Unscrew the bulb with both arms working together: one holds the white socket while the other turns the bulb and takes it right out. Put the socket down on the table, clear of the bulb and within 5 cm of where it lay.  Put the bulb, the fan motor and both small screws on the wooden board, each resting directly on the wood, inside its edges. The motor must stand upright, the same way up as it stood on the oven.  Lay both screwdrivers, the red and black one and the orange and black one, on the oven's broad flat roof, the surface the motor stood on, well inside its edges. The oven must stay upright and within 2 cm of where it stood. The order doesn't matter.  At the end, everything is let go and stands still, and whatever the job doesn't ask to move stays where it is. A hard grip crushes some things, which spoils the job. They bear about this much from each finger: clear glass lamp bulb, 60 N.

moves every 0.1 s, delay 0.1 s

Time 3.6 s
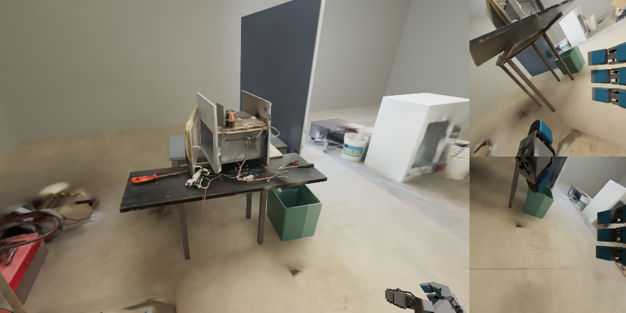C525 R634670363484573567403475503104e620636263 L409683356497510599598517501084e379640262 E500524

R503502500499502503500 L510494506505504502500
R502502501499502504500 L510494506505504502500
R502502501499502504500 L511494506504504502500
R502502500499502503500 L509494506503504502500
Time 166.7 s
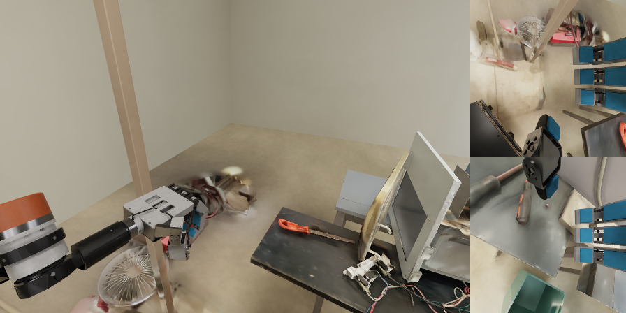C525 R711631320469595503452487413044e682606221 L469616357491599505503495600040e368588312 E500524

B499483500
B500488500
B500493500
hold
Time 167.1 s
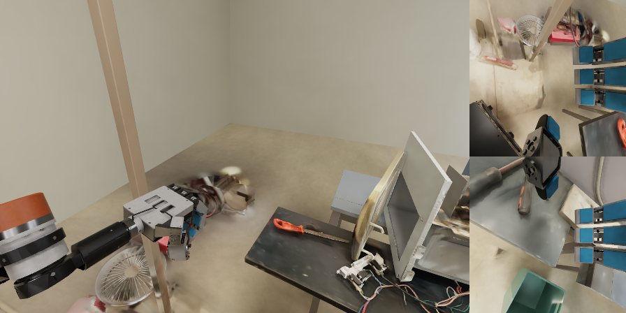C525 R709624315469595503451487414044e678599216 L467609355491599505504495600040e365581311 E500524

hold
hold
hold
R501501494499498498524
R502501488498496497524
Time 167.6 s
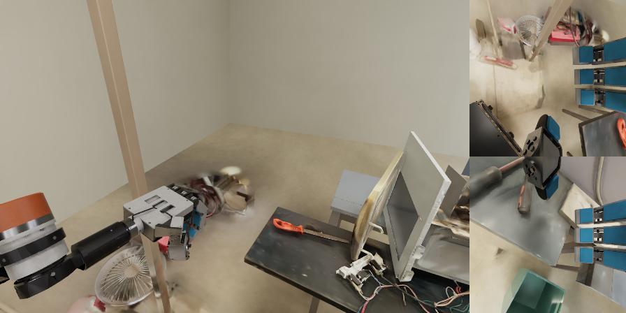C525 R709624314470595503451487414050e678598216 L467609355491599505504495600040e365581311 E500524

R502501487498496496512
R502501487498496496500
R502501486498495497500
R502501491499497498500
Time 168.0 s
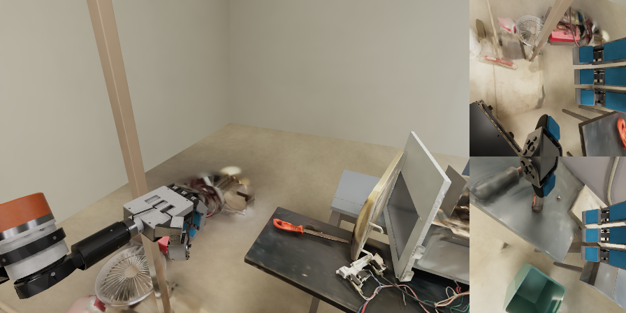C525 R709624309475597498457487411066e679595215 L467609355491599505504495600040e365581311 E500524

R502500491499498497528
R502501488498496496528
R502501487498495496513
R503501487498496496500
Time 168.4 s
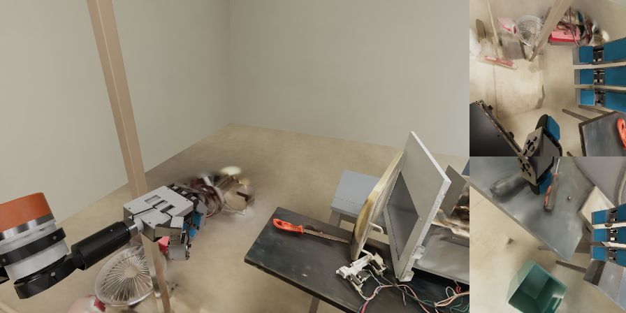C525 R710625304480598495461487409092e680593215 L467609355491599505504495600040e365581311 E500524

R503501486498496497500
R501500491498497498500
R502500491498497497528
R502501487498496496528
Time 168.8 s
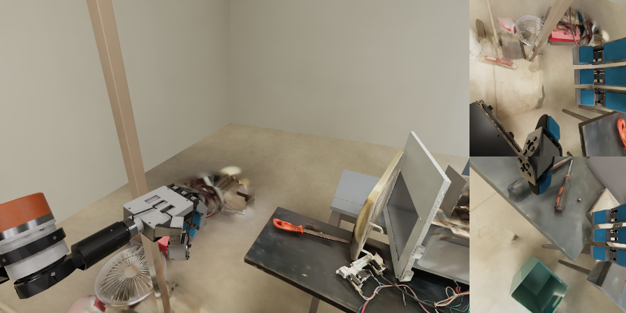C525 R711625299484598491466486407100e681590215 L467609355491599505504495600040e365581311 E500524

R502501487498496497513
R502501487498496497500
R502501487498496496500
R501501491499497497500
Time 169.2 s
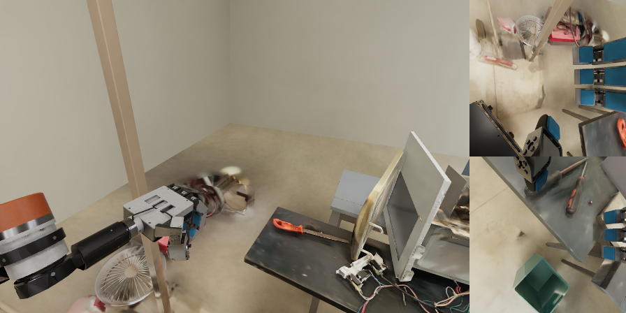C525 R711626293490599487471485406118e682587215 L467609355491599505504495600040e365581311 E500524

R502501492499497498522
R502502490498497498522
R502501490499497497510
R501502491499497497500
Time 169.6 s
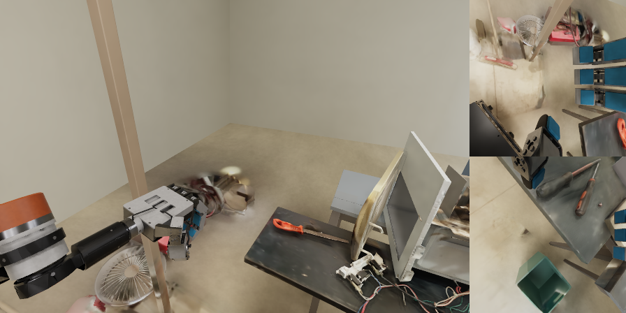C525 R712626289495599485475484405138e682586216 L467609355491599505504495600040e365581311 E500524

R501501492499498498500
R501501493499498498500
R501501496
R500503498
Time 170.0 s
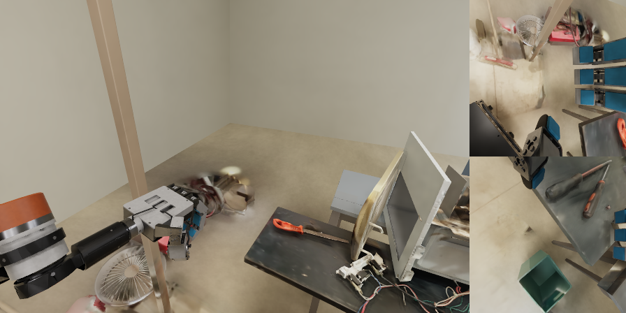C525 R712627286499599483477483404139e683584215 L467609355491599505504495600040e365581311 E500524

R500505499
R500505499
R500505500
R500504500
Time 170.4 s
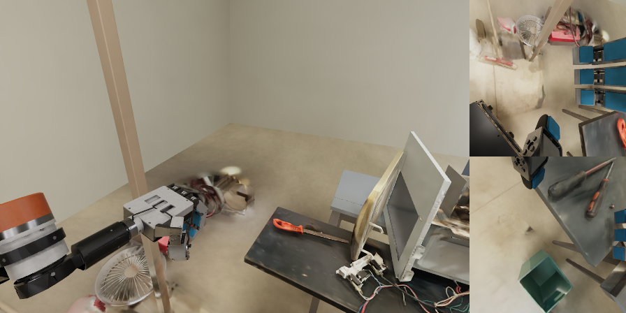C525 R712629286499599483477483404139e682585215 L467609355491599505504495600040e365581311 E500524

R500502500
R500503500
R500503500
R500503500
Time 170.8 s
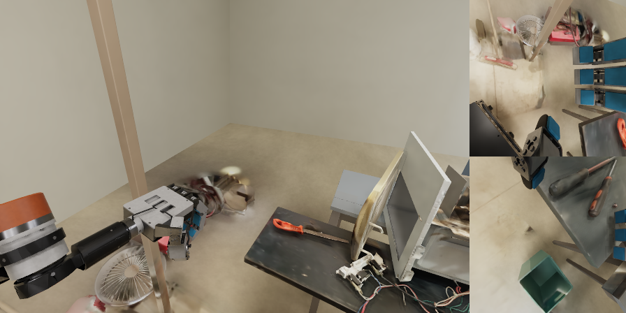C525 R712630286499599483477483404139e682586216 L467609355491599505504495600040e365581311 E500524

R500503500
R500502500
R500502500
R500502500
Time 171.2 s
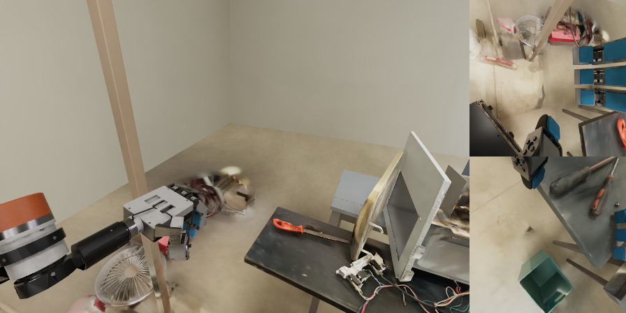C525 R712631286499599483477483404139e682586216 L467609355491599505504495600040e365581311 E500524

R500502500
R500503500
R500503500
hold
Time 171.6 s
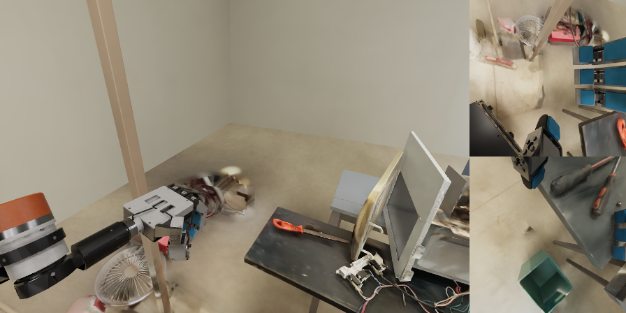C525 R712632286499599483477484404139e682587216 L467609355491599505504495600040e365581311 E500524

R499502500
R499503500
R500503499
R500502499
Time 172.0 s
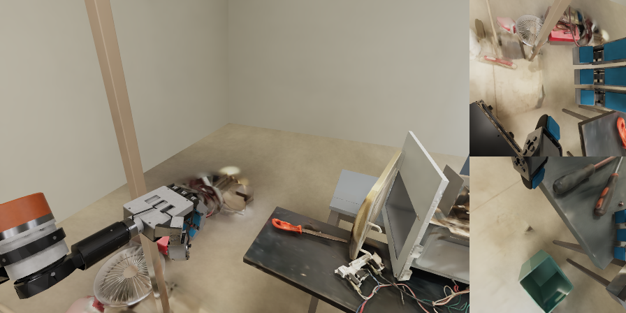C525 R712633286499599484477484404140e682587216 L467609355491599505504495600040e365581311 E500524

hold
hold
hold
hold
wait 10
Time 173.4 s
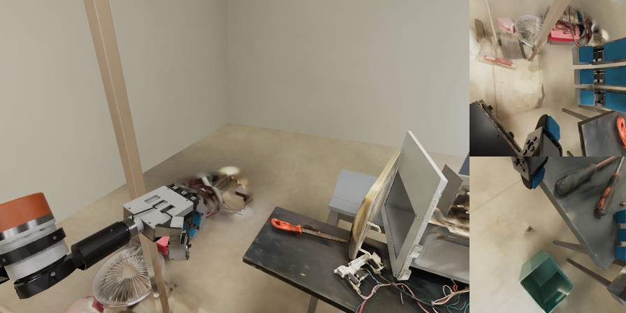C525 R712633286499599484478484404142e682587217 L467609355491599505504495600040e365581311 E500524

hold
R499496501499499500500
R498490503
R498492503
R495495500499499500500
R490494499
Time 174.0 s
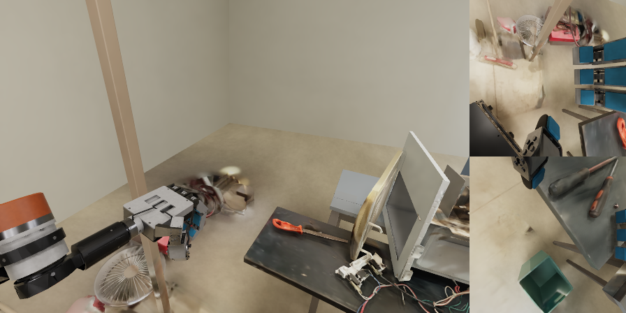C525 R712631287499598482478483404141e682586217 L467609355491599505504495600040e365581311 E500524

R491496499
R490499497
R488500496
R487501495
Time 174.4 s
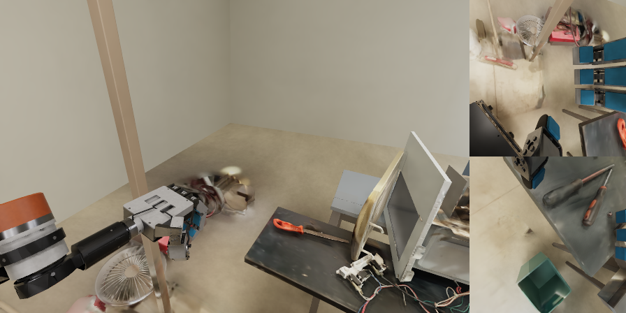C525 R707629286499598482479482404141e681585210 L467609355491599505504495600040e365581311 E500524

R488500496
R493500498
R494500498
R492500497
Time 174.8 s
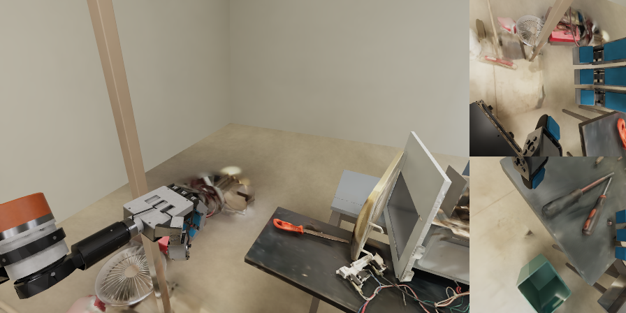C525 R703629285499598482479482404141e679586205 L467609355491599505504495600040e365581311 E500525

R491500497
R492500498
R493500498
R493500498
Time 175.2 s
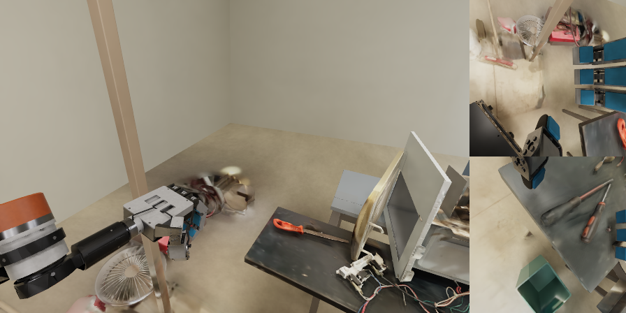C525 R699629284499598482479482404141e678587201 L467609355491599505504495600040e365581311 E500525

R495500498
R496500498
R495500499
R495500499
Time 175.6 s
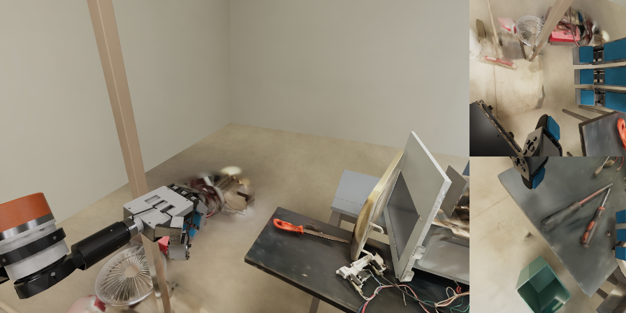C525 R697629284499598482479482404141e676587199 L467609355491599505504495600040e365581311 E500525

R496500498
R497500499
R497500499
R497500499
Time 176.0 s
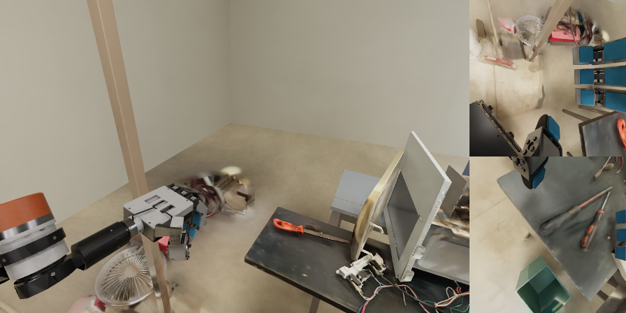C525 R695629283499598482479482404141e676588198 L467609355491599505504495600040e365581311 E500525

R497500499
R497500499
R498500499
R498500499
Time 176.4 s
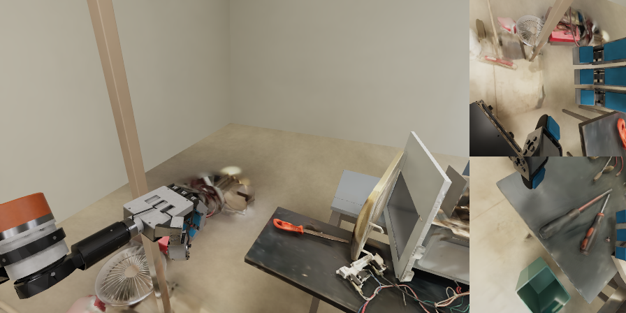C525 R694629283499598482479482404141e675588197 L467609355491599505504495600040e365581311 E500525

R498500500
R498500500
R498500499
R498500499
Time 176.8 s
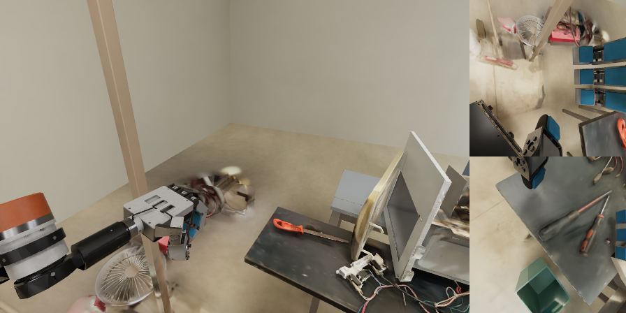C525 R693629283499598482479482404141e674588196 L467609355491599505504495600040e365581311 E500525

R497500499
R497500499
hold
hold
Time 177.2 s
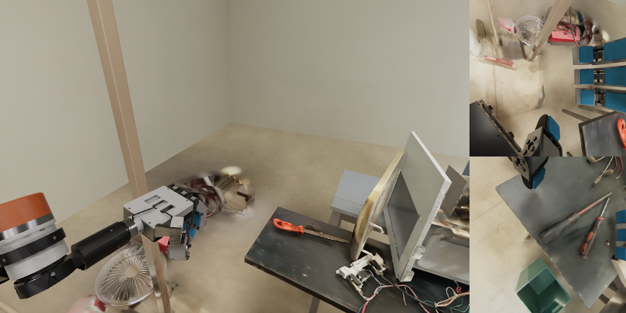C525 R692629282499598482479482404141e674589195 L467609355491599505504495600040e365581311 E500525

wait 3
R500500499
R501501497
R501502497
R501502497
R501501497
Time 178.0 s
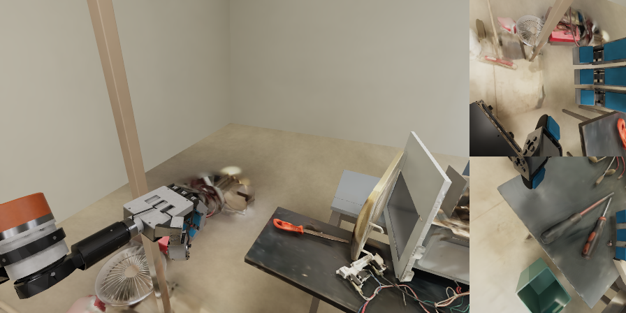C525 R692630281499598482479482404141e674589195 L467609355491599505504495600040e365581311 E500524

R501501498
R501501499
R501501498
R501502498
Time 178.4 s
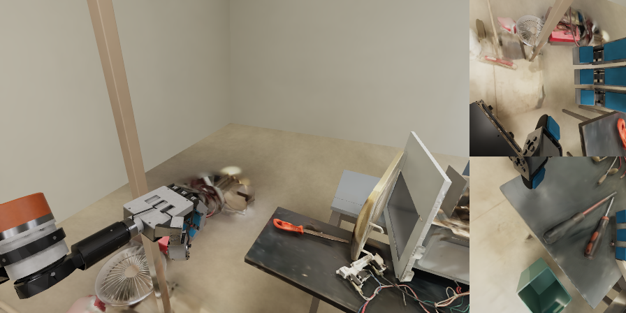C525 R693630281499598482479482404141e673589195 L467609355491599505504495600040e365581311 E500524

R501502499
R500501499
R500501498
R501501499500501500500
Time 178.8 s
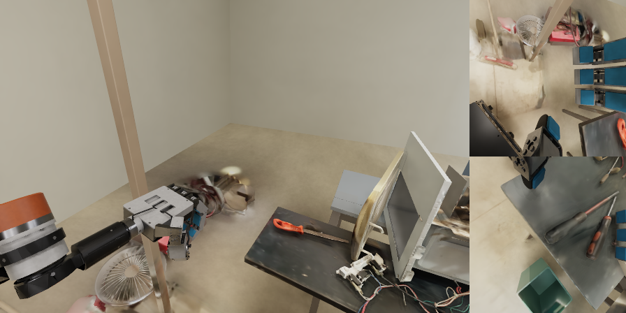C525 R693631280499598482479482404141e673589194 L467609355491599505504495600040e365581311 E500524

R501502499
R500503499
R500502500
R500502500
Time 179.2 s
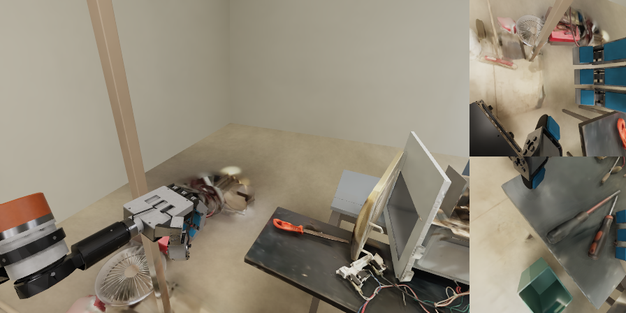C525 R693631280499598482478482404142e673590194 L467609355491599505504495600040e365581311 E500524

hold
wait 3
R500500499
R500499499
hold
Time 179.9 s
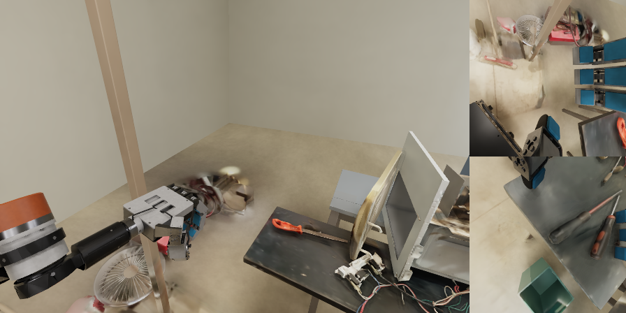C525 R693632280499598482478482404142e673590194 L467609355491599505504495600040e365581311 E500524

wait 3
R500497499
R500495500
R500497500
R501500499
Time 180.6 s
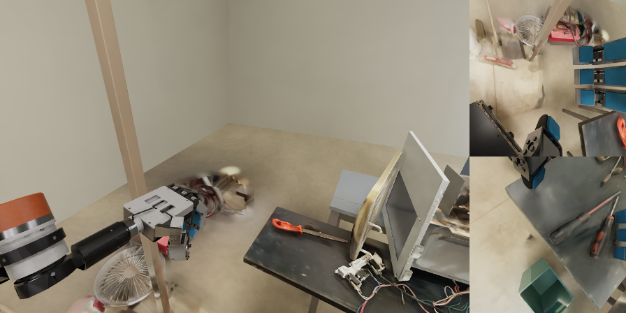C525 R693631279499598481478482404141e673589194 L467609355491599505504495600040e365581311 E500524

hold
R500501500
R500502500
hold
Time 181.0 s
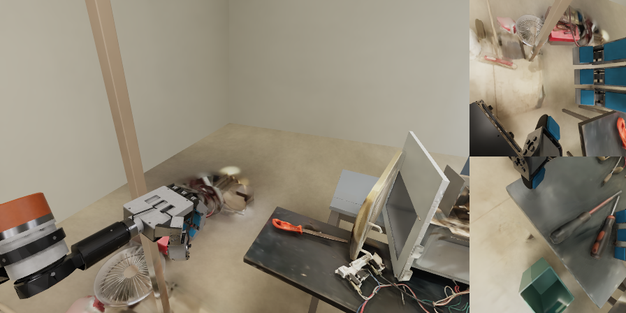C525 R694631279499598482478482404141e673589194 L467609355491599505504495600040e365581311 E500524

hold
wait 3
R500496500
R500491500
R500493500
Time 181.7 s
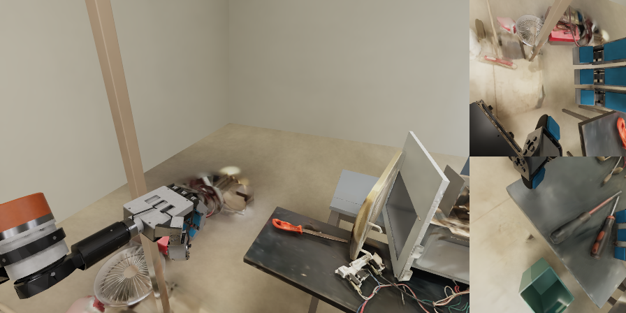C525 R693630279499598481478482404141e673589194 L467609355491599505504495600040e365581311 E500524

hold
hold
hold
R500500501500500500495
R499500502500500500495
